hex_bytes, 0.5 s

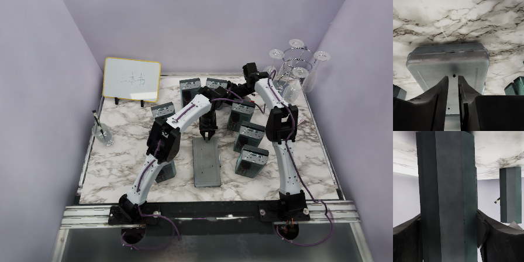R 120 848 695, -69 72 12, -19 -2 -98, 60. L 53 874 473, 1 100 0, 100 -1 0, 16. Camera 940, 1 87 50, 100 -1 0

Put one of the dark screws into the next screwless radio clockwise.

7FD8007FD8008008007977E880E84E8087FB7FDE24
